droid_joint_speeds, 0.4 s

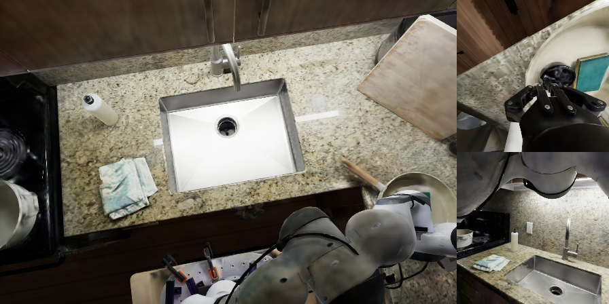R joints -46 48 -37 -104 37 149 16, 81 -681 44, -10 -19 -98, 89 -46 0, 16. Camera 276 -63 1115, 21 -4 -98, -18 -98 0

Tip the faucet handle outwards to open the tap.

[-0.01, -0.01, 0.00, 0.01, -0.01, -0.02, 0.00, 0.64]
